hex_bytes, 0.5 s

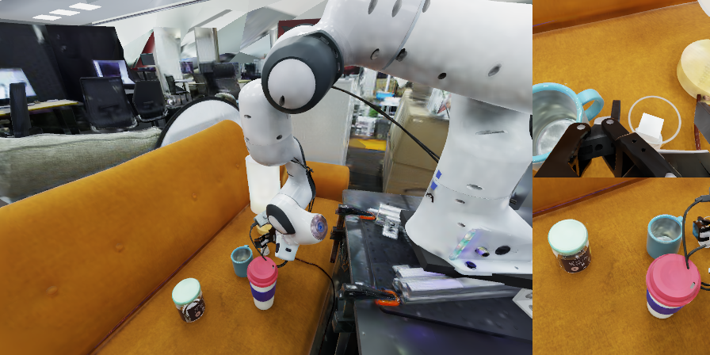R -37 626 645, -49 64 59, 76 -2 65, 70. Camera 732, -2 48 88, 100 4 0

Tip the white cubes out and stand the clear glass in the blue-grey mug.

7B97FA894800800800369
